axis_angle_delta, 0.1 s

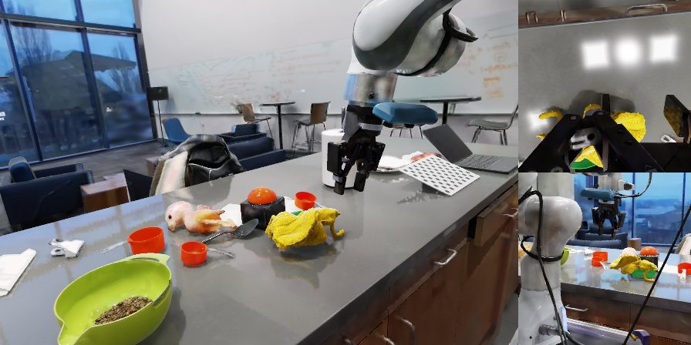R 361 -33 200, 12 12 -99, 13 98 13, 56. Camera 25 483 404, 74 -62 -26, -65 -75 -6

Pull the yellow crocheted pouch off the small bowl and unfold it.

position: 1.9 -1.6 -1.5; rotation: 0.55 -0.32 -0.77 14.2; gripper: 5.6
